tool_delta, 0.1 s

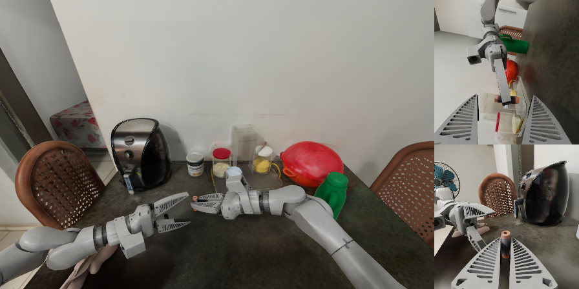R -80 512 453, -92 31 26, 31 12 94, 17. L -113 507 424, 88 8 46, -1 99 -17, 104. Base. Camera 662, 0 50 87, 100 1 0

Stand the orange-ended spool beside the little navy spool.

R489500518492499498485 L502498457500500489501
